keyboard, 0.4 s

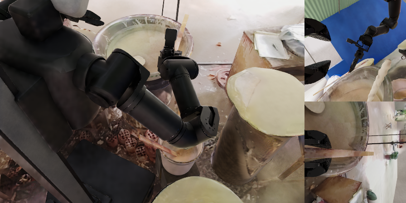R 113 768 906, 24 49 84, 97 -2 -26, 25. L -230 609 927, 95 10 -30, 9 83 55, 50. Camera 1741, 0 79 61, 100 0 0

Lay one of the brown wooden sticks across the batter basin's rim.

R> a1 f24 w2 x25
